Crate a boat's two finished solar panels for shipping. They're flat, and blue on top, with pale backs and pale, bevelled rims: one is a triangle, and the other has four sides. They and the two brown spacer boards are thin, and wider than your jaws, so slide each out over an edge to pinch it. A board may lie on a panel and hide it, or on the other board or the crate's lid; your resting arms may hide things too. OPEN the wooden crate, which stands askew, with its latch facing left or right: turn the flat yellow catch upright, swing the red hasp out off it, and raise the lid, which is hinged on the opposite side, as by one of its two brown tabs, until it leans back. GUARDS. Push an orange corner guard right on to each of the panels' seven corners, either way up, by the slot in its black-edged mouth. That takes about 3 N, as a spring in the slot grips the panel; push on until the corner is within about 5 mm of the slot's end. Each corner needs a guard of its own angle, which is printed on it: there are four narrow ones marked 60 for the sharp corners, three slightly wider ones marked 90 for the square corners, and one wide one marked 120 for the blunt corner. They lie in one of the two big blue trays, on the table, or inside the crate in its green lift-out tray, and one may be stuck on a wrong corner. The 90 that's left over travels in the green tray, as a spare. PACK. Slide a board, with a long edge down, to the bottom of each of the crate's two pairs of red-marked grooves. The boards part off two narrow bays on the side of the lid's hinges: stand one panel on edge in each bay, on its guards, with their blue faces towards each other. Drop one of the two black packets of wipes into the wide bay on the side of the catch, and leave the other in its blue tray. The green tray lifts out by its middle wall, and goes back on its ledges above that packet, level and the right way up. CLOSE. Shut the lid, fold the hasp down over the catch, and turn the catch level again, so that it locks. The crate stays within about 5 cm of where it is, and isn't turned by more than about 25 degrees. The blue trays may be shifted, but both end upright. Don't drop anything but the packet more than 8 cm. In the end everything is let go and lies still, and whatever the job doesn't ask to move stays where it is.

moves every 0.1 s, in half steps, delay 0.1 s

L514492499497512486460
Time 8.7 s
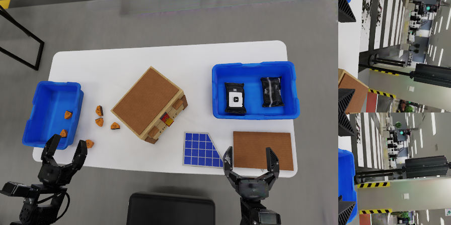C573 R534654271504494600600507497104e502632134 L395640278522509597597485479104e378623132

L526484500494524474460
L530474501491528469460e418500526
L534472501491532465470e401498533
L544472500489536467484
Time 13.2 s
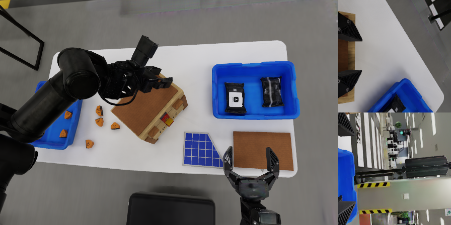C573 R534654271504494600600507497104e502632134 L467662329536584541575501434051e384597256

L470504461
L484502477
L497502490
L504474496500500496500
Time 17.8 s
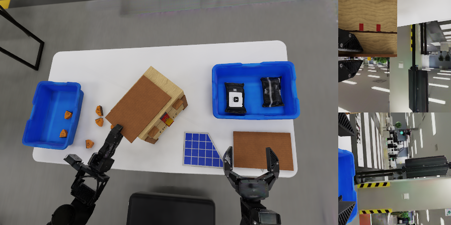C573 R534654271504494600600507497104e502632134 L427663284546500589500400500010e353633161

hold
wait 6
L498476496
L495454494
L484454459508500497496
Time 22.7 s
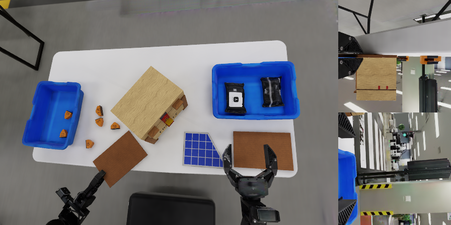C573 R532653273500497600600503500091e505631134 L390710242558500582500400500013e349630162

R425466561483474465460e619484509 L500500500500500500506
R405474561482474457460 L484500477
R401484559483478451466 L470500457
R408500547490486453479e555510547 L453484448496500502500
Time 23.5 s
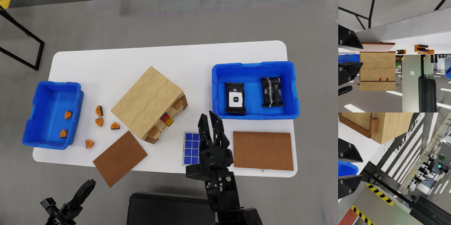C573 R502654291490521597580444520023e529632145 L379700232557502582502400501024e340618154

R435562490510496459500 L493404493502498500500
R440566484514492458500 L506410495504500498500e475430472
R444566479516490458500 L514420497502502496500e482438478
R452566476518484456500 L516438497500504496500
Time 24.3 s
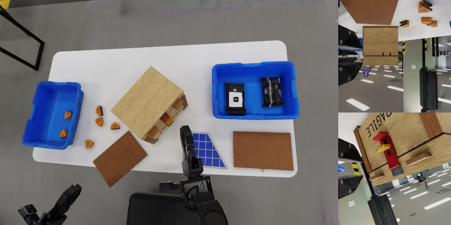C573 R481676283479502598529405508023e532635155 L381674230558500581501400500024e330596148

R470530481515464464500 L496498502
R476524484511466471500 L496498502
R483518488510472475500 L496498502
R489508493507484485500
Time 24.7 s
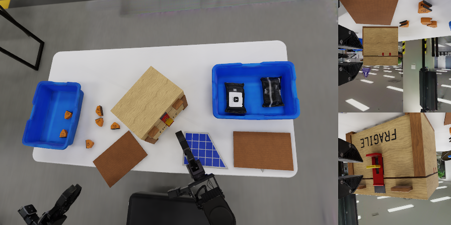C573 R475682279457500590504400502023e540633161 L381674230558500582501400500024e330596148

R496502498502496496500
hold
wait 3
R490500517
R479500534
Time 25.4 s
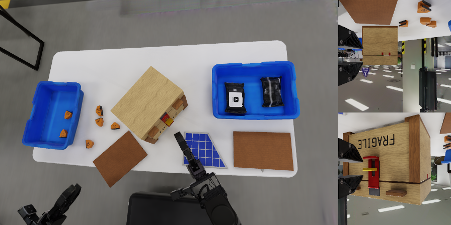C573 R474683279453500588500400500023e541633164 L381674230558500582500400500024e330596148

R472498547
R470498549
R476498544
R480498540
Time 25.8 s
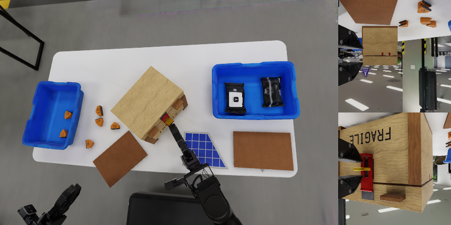C573 R469683288453500588500400500023e537636169 L381674230558500582500400500024e330596148

R488502521
R497500506
hold
hold
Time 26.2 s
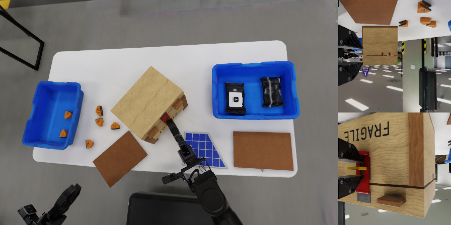C573 R467683292453500588500400500023e535638172 L381674230558500582500400500024e330596148

hold
R500500500500498500483
R500502500500500500483
R502500502500500500489
hold
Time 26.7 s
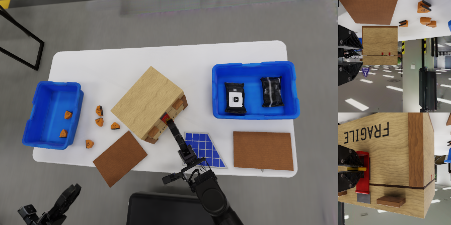C573 R467683292453500588500400500007e535638172 L381674230558500582500400500024e330596148

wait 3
R500500500500500500507
hold
R500500500485500513500
R500500500470500527500
R500500500465500531500
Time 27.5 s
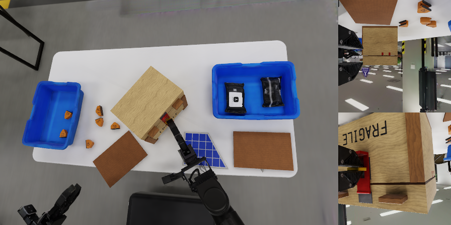C573 R467683292452504588507401508006e536637172 L381674230558500582500400500024e330596148

R500500498461500534500
R500500498459500534500
R500500498461500534500
R500500498461500536500
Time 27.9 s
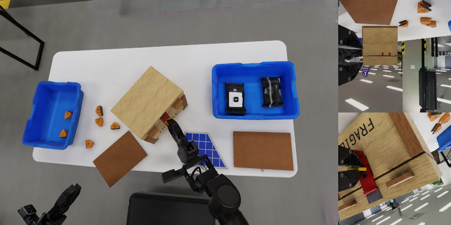C573 R467683292450517585532412536006e538636171 L381674230558500582500400500024e330596148

R502500498459500536500
R502500498459500536500
R502500498461500536500
R500500500461502536500
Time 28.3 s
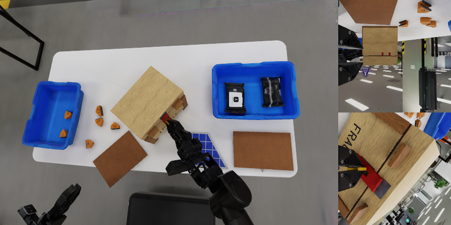C573 R467683292443527578553439560006e538636170 L381674230558500582500400500024e330596148

R500500500459502534500
R500500500459500534500
R500500500461500536500
R500500500465500531500
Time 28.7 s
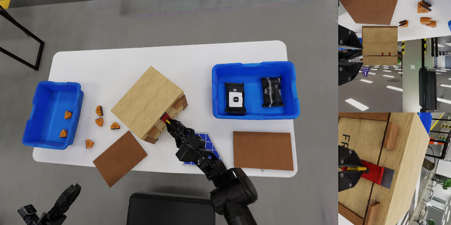C573 R467683291435533568564476573006e537637171 L381674230558500582500400500024e330596148

R500500500467500529500
R500500500481500516500
hold
hold
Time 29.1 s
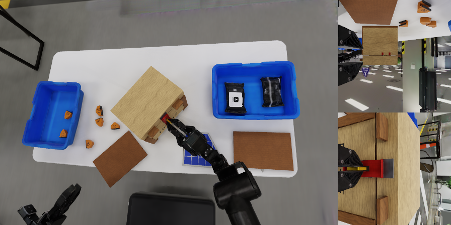C573 R466683291430534562566500575006e536638173 L381674230558500582500400500024e330596148

hold
R500500500500500500540
R500500500500500500540
R500500500500500500531
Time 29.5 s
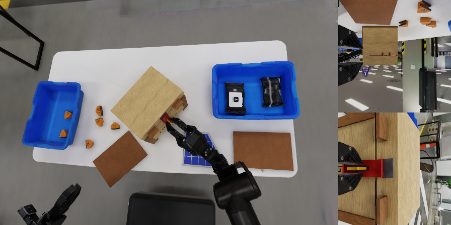C573 R466683291430534562566500575025e536638173 L381674230558500582500400500024e330596148

R500500500500500500513
hold
hold
hold
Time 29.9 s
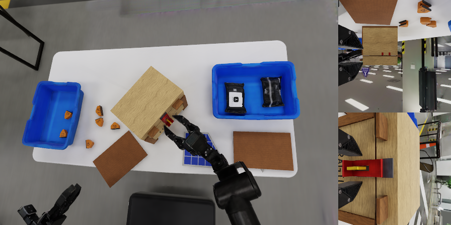C573 R466683291430534562566500575046e536638173 L381674230558500582500400500024e330596148

hold
R500514500
R498528502
R496536502
R494534501
R496520500
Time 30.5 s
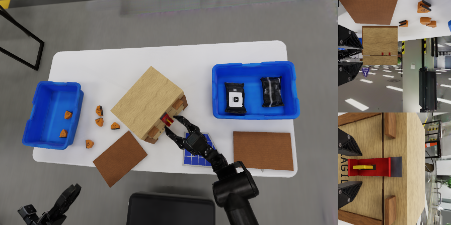C573 R466688292430534563567499575046e534639174 L381674230558500582500400500024e330596148

R496506500
hold
hold
hold
R498500498500500500482
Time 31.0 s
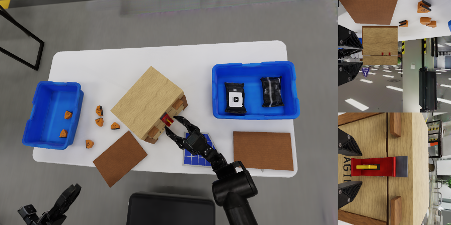C573 R466690292430534563567500575046e533639175 L381674230558500582500400500024e330596148

R498500500500500500482
R500500500500500500486
R500500500500500500495
hold
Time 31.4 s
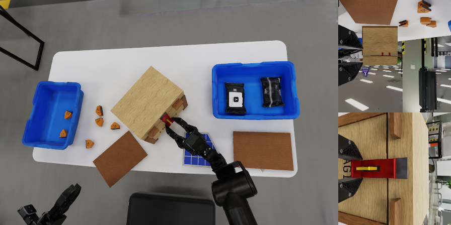C573 R466690292430534562566500575032e533639175 L381674230558500582500400500024e330596148

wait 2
R502500502500500500506
hold
R515492489
R528484477
R534476473
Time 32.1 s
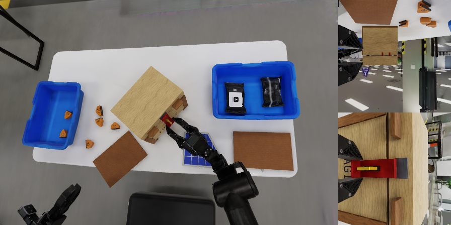C573 R467689290430534562566500575032e534638173 L381674230558500582500400500024e330596148

R532470473
R524456480502500502500
R519448484
R511428491504500504500
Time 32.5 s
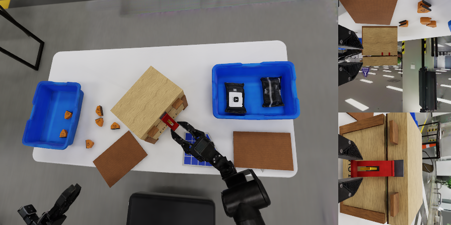C573 R473682286429534562566500575032e540635168 L381674230558500582500400500024e330596148

R506410495507500505500
R496400502509500507500
R491398509509500507500
R481398516509500507500
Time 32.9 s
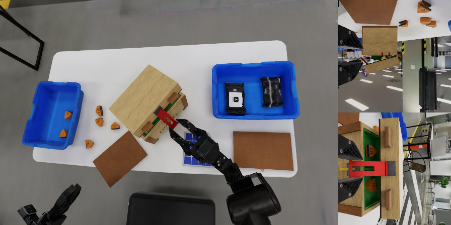C573 R473665286428529564566500575032e544632165 L381674230558500582500400500024e330596148

R476398520509500507500
R468400527509500509500
R463400532509498509500
R455406538511498509500
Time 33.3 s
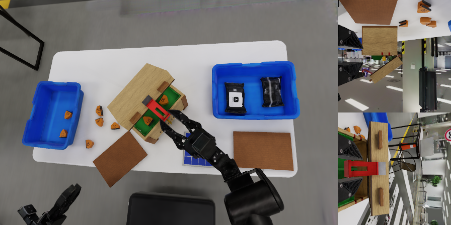C573 R468646290427522565567501574032e544632169 L381674230558500582500400500024e330596148

R450410543511500509500
R446422547509500509500
R442424550511498509500
R437434554511500511500
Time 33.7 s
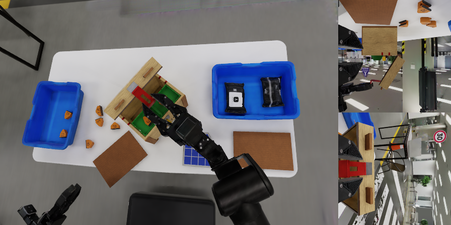C573 R458630299426514566567500575032e538636180 L381674230558500582500400500024e330596148

R433442557511500511500
R431454559509500509500
R429460561509498509500
R437472554509498509500
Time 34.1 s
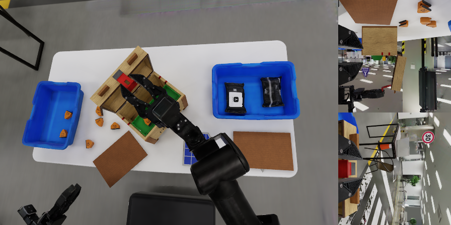C573 R445620311426504567567500574032e528640194 L381674230558500582500400500024e330596148

R446480547507500507500
R455488538505500506500
R459488534505500506500e484490542
R461498534505500506500e492486539
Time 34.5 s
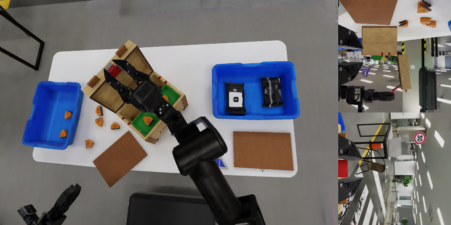C573 R434615320426497567567500574030e519640204 L381674230558500582500400500024e330596148

R461506532504498504500
R461508530502498504500
R500500500500500500500
R500500500500500500500
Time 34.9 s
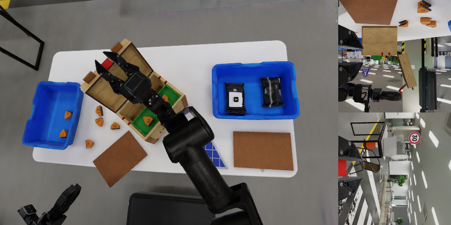C573 R428615326426493567567500575029e515638210 L381674230558500582500400500024e330596148

R499500506
R492504503
hold
hold
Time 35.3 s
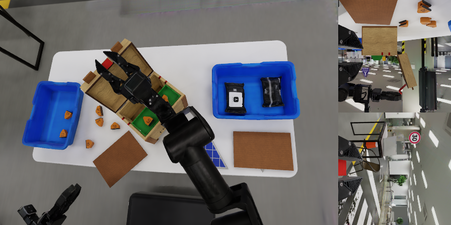C573 R428615327426493567567500574029e516638210 L381674230558500582500400500024e330596148

R516502482500500500522
R535504465500500500522
R562528452498504500516
R575546445498508500506e561508422
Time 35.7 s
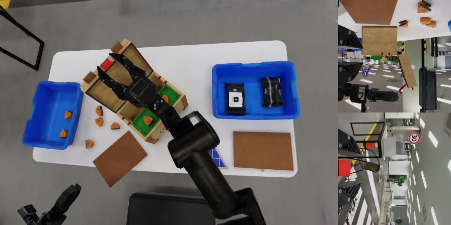C573 R433616322426492567567500574047e520639205 L381674230558500582500400500024e330596148

R583572446496516500500e554508407
R584584450494520503500
R584592448486518503500
R587590448482518504500
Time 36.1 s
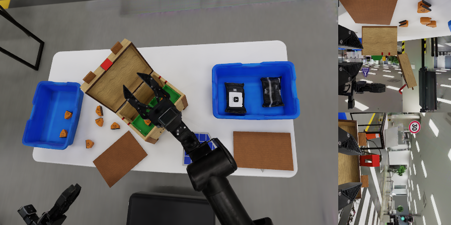C573 R449629312434493575575503566050e529640187 L381674230558500582500400500024e330596148

R591580447478518504500
R591582445474516504500
R595576447470514505500
R597574447464514505500
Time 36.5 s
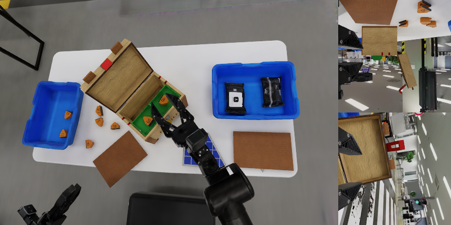C573 R467646301443504582582516556050e535637170 L381674230558500582500400500024e330596148

R602568450460514504500
R604566452458514504500e537460444
R608562456458512500500e538458460
R611562459456512498500
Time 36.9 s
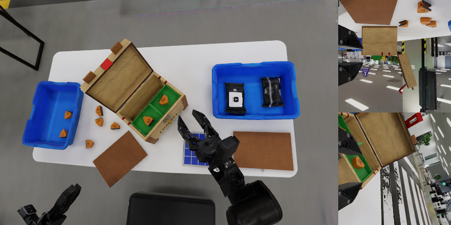C573 R488661291450527583585535540050e544629158 L381674230558500582500400500024e330596148

R614556469455512492500
R616556473455510490500
R619554483458510486500
R622560491460512482500
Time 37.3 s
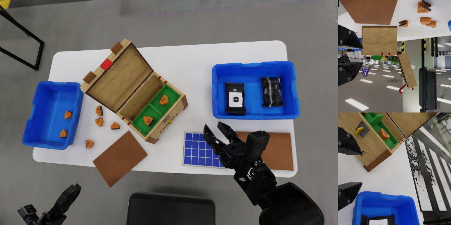C573 R510674284458555572589541520050e553621158 L381674230558500582500400500024e330596148

R618556499464510477500
R619558501467510473500
R613558505471508471500
R609564506471508469500
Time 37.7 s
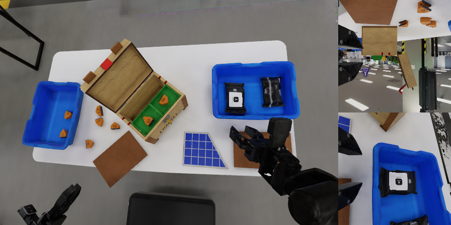C573 R534687283475578557596528503050e560616169 L381674230558500582500400500024e330596148

R599558511477506468500
R587552512481504470500
R567540510486504475500
R549530509490504483500
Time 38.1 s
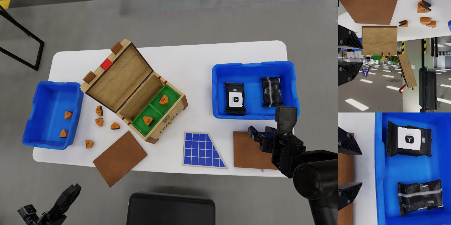C573 R554699285496590544600506496050e562615181 L381674230558500582500400500024e330596148

R522516504495502492500
R504506498
hold
hold
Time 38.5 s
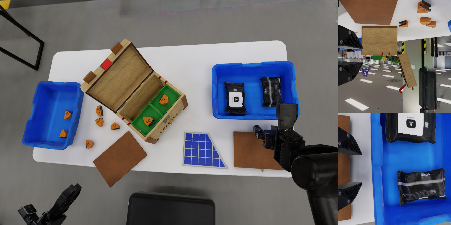C573 R559701286502591541600500495050e561616185 L381674230558500582500400500024e330596148

hold
R498514504
R497526508
R493528513
R495526514500498500500
R497522508
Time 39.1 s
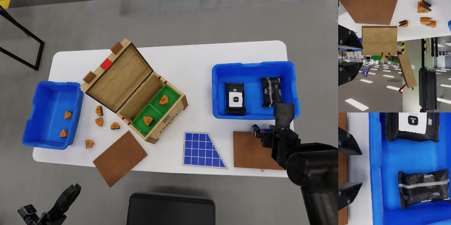C573 R559706287502591541600500495050e560618187 L381674230558500582500400500024e330596148

R498520502
R499512494
R497504490
R497502472
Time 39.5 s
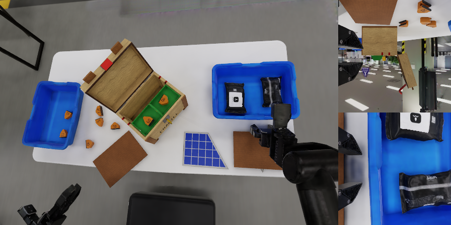C573 R558709287502591541600500495050e559618187 L381674230558500582500400500024e330596148

R502498460
R503500447
R501500444
R501500446
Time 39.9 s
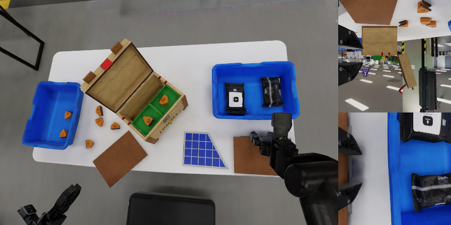C573 R557709279502591541600500495050e561617180 L381674230558500582500400500024e330596148

R500500452
R501502472
R501502490
R500476496500498498500
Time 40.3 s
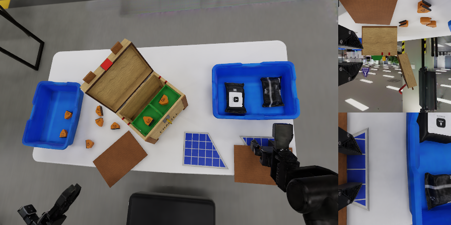C573 R557709272502591541600500495050e562614173 L381674230558500582500400500024e330596148

R495452494500498496500
R478440484510490479500
R459446466517482464500
R441458445517478462500
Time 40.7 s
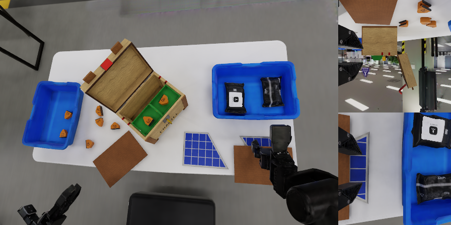C573 R555700270510588545599489499050e564611168 L381674230558500582500400500024e330596148

R449458445519478462500
R457466444519476466500
R465472445519476468500
R474480442519478466500e499462450
